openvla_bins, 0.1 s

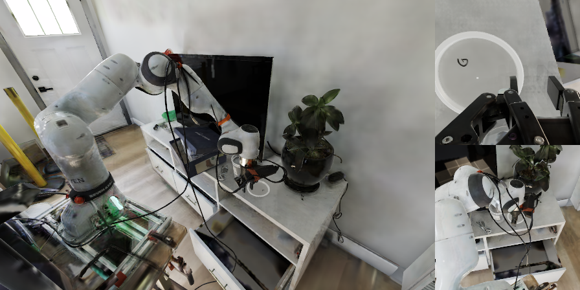R 155 224 903, 7 86 51, -93 24 -29, 39. Camera 1227, -8 -84 -53

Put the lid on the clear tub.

128 128 128 128 128 129 116
